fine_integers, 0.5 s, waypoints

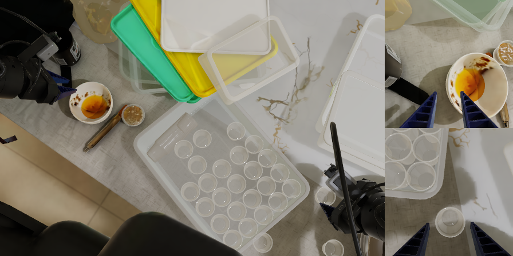R 357 -260 72, 14 45 -88, 96 -29 1, 53. L 324 391 75, 44 -41 -80, -41 -88 22, 33. Camera 147 -19 1065, 21 10 -97, 44 -90 0
35692,-25987,7222,-22513,-16670,-5673,5315,32396,39120,7515,26520,-4855,7597,3285

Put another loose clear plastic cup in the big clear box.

35472,-26898,6141,-22207,-16974,-5544,5434,32420,39106,7471,26518,-4861,7592,3226
